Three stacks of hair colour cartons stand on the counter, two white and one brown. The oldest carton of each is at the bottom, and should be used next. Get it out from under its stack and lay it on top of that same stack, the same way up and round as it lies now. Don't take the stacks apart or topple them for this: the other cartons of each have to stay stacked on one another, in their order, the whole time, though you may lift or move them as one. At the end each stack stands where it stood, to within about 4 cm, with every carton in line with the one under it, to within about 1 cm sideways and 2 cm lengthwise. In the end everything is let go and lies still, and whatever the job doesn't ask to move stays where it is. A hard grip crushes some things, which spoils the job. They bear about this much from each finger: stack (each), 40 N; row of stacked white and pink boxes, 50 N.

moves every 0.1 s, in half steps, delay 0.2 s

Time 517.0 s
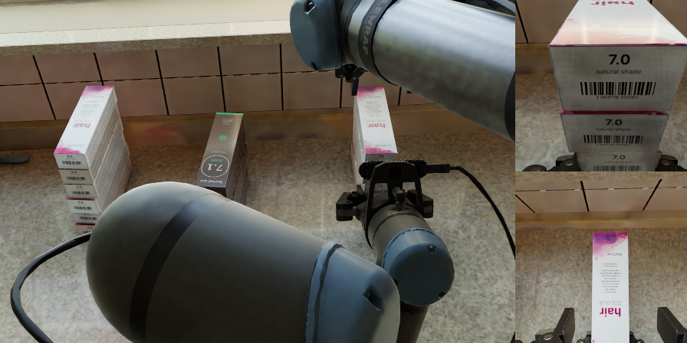C544 R542643433500596528600500499073 L542685425501547588600500499046

L500500500500500500460
L500498500
L500492500
L500486500
L499482496
L500478492
L500482473
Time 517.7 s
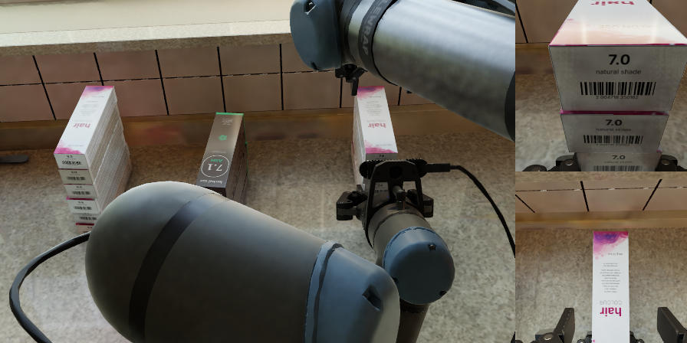C544 R542643433500596528600500499073 L542685425500547588600500499045

L501486456
L501490429
L501488416
L502488399
L501488395
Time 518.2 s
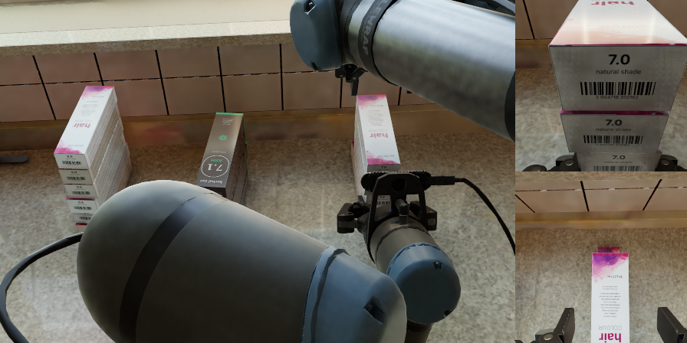C544 R542643433500596528600500499073 L542684415500548588600501499045

L499488389
L500488391
R500504500 L500490391
R500508500 L502490393
R501540502 L501492403
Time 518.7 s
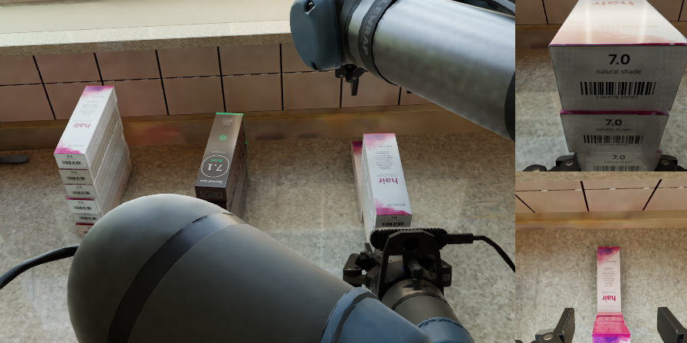C544 R542643433500596528600500499073 L541683391500548588600501499045

R501572502 L501494416
R501612502 L501500441
R501628502 L501504456
R501626502498502501500 L502504479
R501612504 L500504487
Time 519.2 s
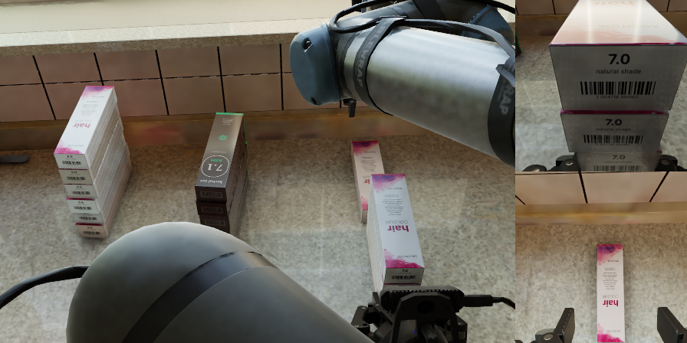C544 R542657433500596528600500499073 L541684372500547588600501499045

R501570502
R502540499
R502510499
R502506499
hold
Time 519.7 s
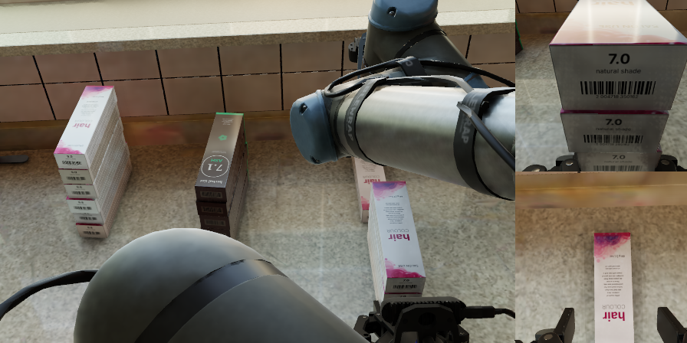C544 R542675434500596527600501498073 L541685370500547588600500499045

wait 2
R501506497 L500502500
R501510496
R502532493 L500508500
R502550493 L501512502
R501570496 L501516502
R499572498 L501514502
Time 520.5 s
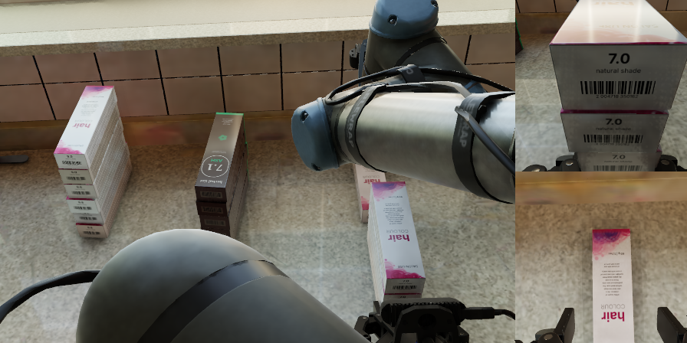C544 R542678433500596527600501498073 L541685370500547588600500499045

R499562498 L500510500
R499546498 L500506500
R499524498
R499512498
R499504498499500498460
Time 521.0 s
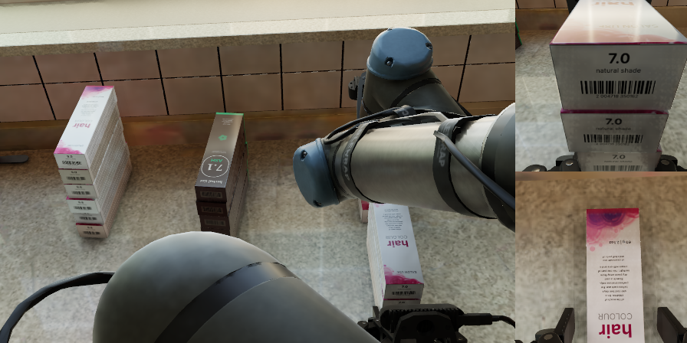C544 R542691433500596527600501498073 L541688370500547588600500499045

R499504498499500498460
R500502500499500498460
R500500500500500500460
R500500500500500500460
R500500500500500500460
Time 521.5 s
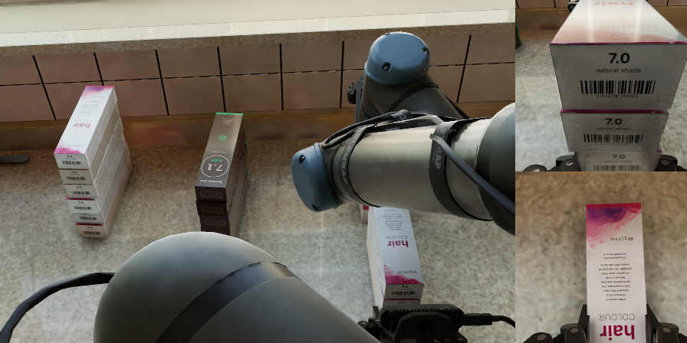C544 R542692433501596527600500498044 L541688370501547588600500499045

R500490500500500500460
R500480500
R500440500
R499404503
R497370505
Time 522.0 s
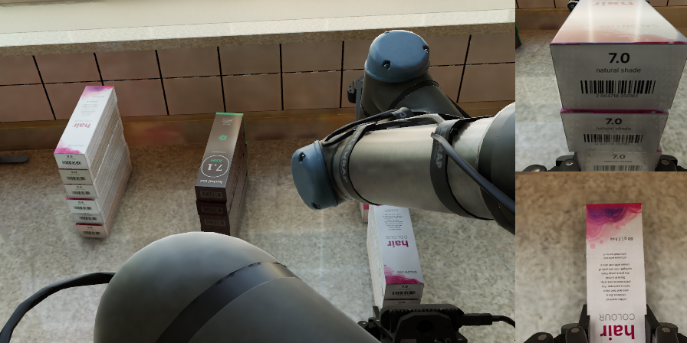C544 R542692432501596526600499498043 L541688370501547588600500499045

R495362506501502502490
R495364506
R497376503
R499416503
R499448503
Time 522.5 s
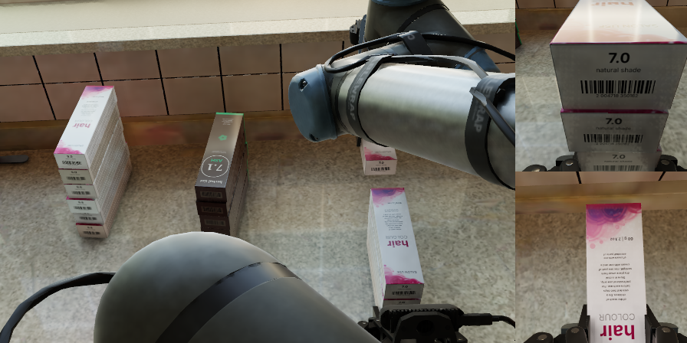C544 R542667433501596526600500497043 L541688370501547588600500499045

R500482500
R500488500
R500492500
R500494500
R500494500
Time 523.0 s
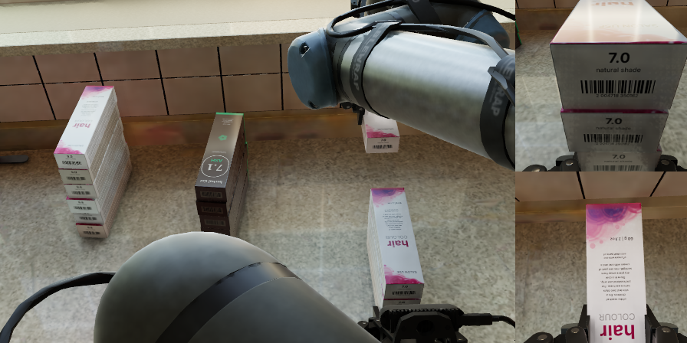C544 R542656433501596526600500497043 L541688370501547588600500499045

R500496500
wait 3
L501500504
L500500508
L500500527
L499502542
L501502571
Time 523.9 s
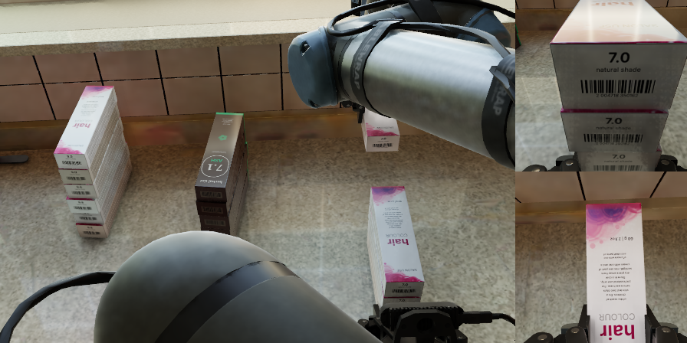C544 R542656433501596527600500497043 L541688371501547588600500499045

L500502588
L501500604
L500500609
L501500611
L501502611
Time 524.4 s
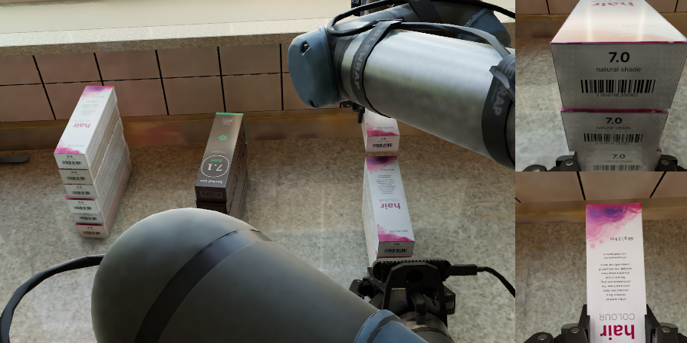C544 R542656433501596527600500497043 L542688389501547588600500499045

L500502609
L500502609
L499502599
L501502590
L501504563
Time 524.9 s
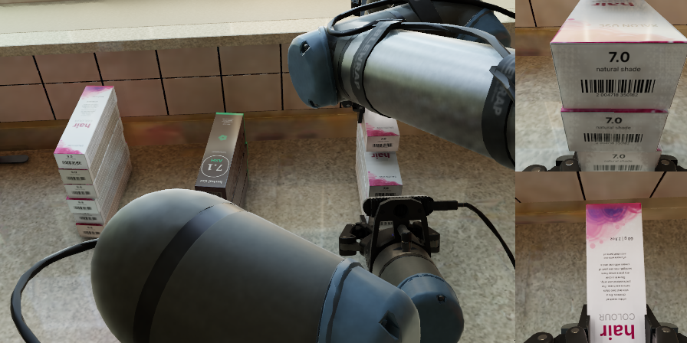C544 R542656433501596527600500497043 L542688411501547588600500499045

L501506544498500501490
R498500501 L499514517494500502490
R498500501500502500490 L500518508492500500490
L500520500492500500490
L500516500494500500490
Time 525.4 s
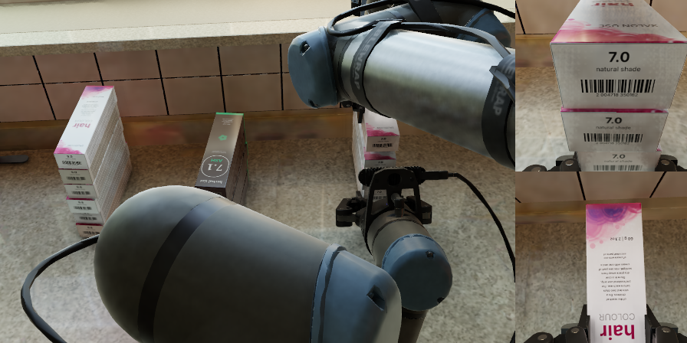C544 R542656433501596527600500497043 L542689425500548587600500499045

R500502500 L500510500
R500504500 L500508500
R500516500 L500504500497500499528
R500528500 L500506500497500499528
R500538500 L499502490498500501528
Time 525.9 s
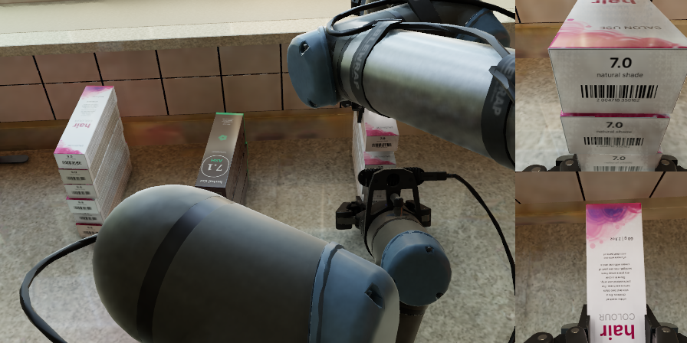C544 R542656433501596527600500496043 L542692425500551586600500499045

R500538500 L499494484500500500523
R500528500 L499482448500500500509
R499520498 L501470422
R499510498500500500530 L500464399
R501508497500500500530 L500464399
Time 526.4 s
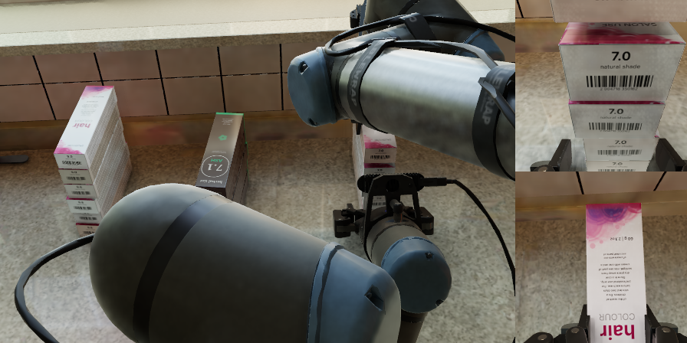C544 R541662434501596527600501496043 L542691420501552585600500499074

R502506499500502500530 L500472427
R502504499499502498522 L501480456
R500504500499502498509 L500490487
L500494494
L501496497
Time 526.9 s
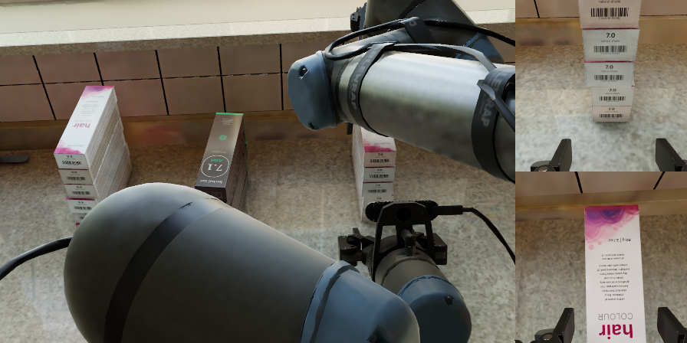C544 R542662433501596527600500496073 L542686403501552585600500499073

hold
hold
hold
hold
hold
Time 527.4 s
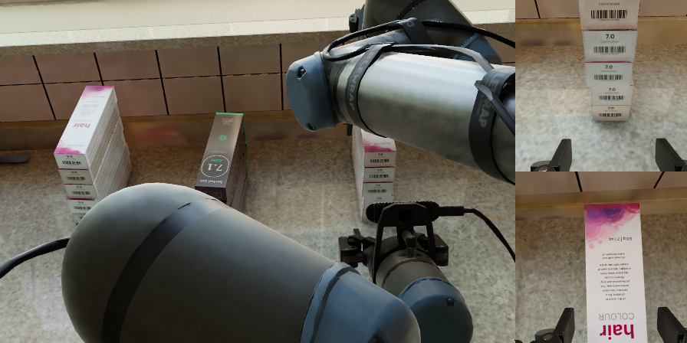C544 R541663433501596527600500495073 L542685403501552585600500499073

R500492500 L499498498
R500484500 L500496494
R500448500 L500488479
R500416500 L501482468
R499392484 L499474456
R501394468 L500472454
R500420452 L499474456
R500448448 L501476462
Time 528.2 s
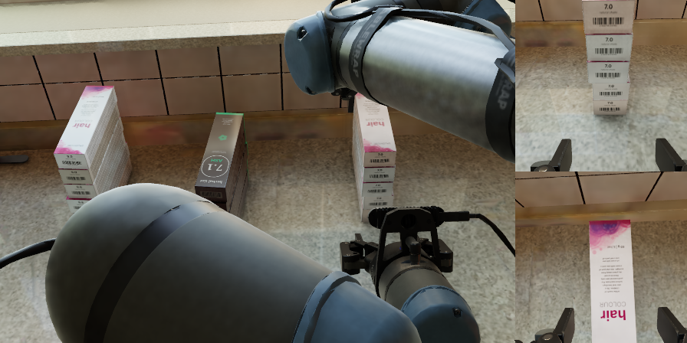C544 R541649432502596527600500495073 L542682397501552585600500499073

R500480458 L499486477
R501490475 L500492487
R501498491
R501496496
R499496498
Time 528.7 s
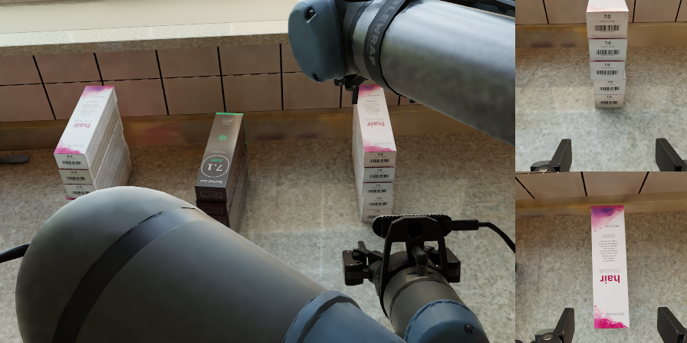C544 R541641424502596527600500495073 L542678391501552585600500499073

R500496500
R500496500
R502496499
hold
hold
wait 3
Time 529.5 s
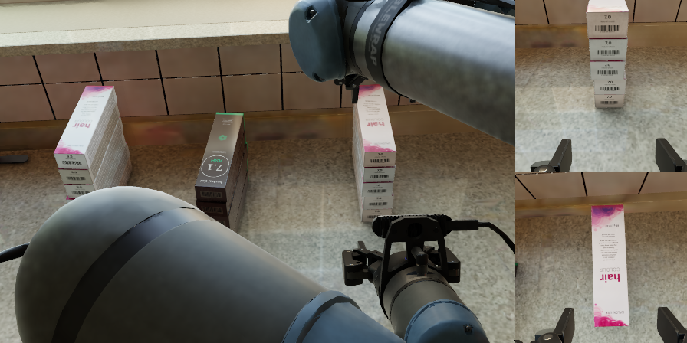C544 R541640424501596527600500495073 L541678391501552585600500499073

hold
hold
hold
hold
hold
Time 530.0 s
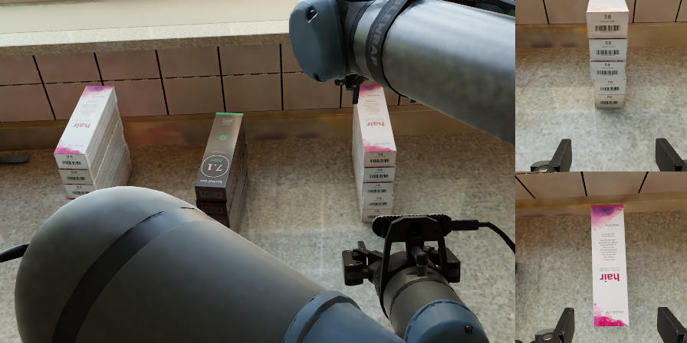C544 R541640424502596527600500495073 L541678391501552585600500499073

hold
hold
hold
hold
